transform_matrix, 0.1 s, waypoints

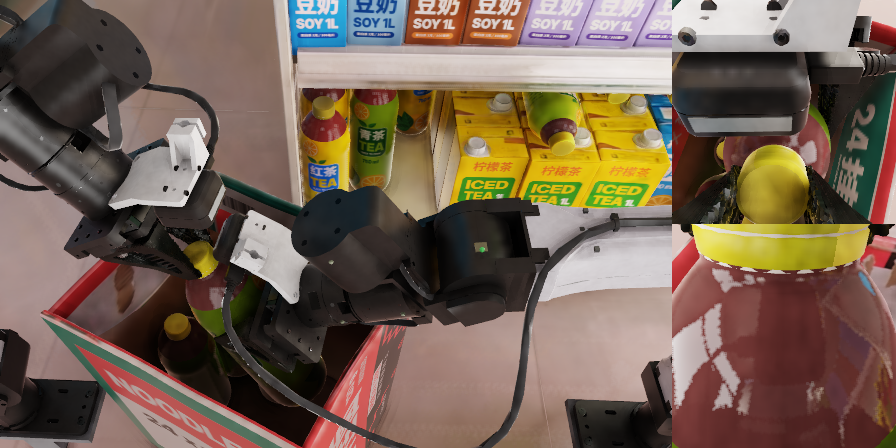R 12 91 410, 14 82 -55, 99 -17 0, 69. L 19 122 488, -12 -58 -81, -98 19 0, 30. Camera -267 -15 925, 60 2 -80, 4 -100 0
right matrix: 0.093 0.986 0.137 0.012 0.542 -0.166 0.824 0.091 0.835 -0.002 -0.550 0.410; gripper: 0.069
left matrix: -0.154 -0.981 -0.118 0.019 -0.794 0.194 -0.576 0.122 0.588 0.005 -0.809 0.488; gripper: 0.030

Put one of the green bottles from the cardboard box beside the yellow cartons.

right matrix: 0.094 0.986 0.137 0.013 0.463 -0.165 0.871 0.094 0.882 -0.019 -0.472 0.440; gripper: 0.028
left matrix: -0.159 -0.980 -0.116 0.021 -0.797 0.197 -0.571 0.128 0.582 0.002 -0.813 0.501; gripper: 0.051
